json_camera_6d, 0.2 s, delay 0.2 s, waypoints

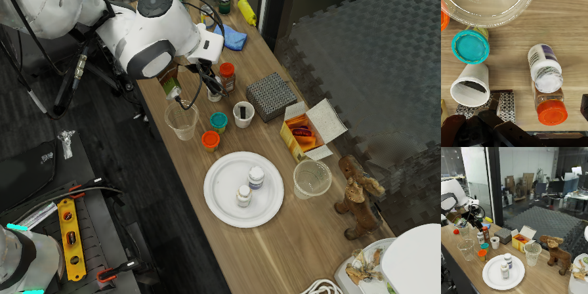R -26 -190 981, 28 25 93, -44 -82 35, 81. Camera 948, 0 -42 -91
{"arm": {"position": [-0.026, -0.190, 0.981], "rotation": [-0.851, 0.511, 0.121, -0.444, -0.824, 0.353], "gripper": 0.081}}

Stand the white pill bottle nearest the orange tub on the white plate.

{"arm": {"position": [-0.021, -0.213, 1.014], "rotation": [-0.855, 0.504, 0.123, -0.432, -0.822, 0.371], "gripper": 0.081}}
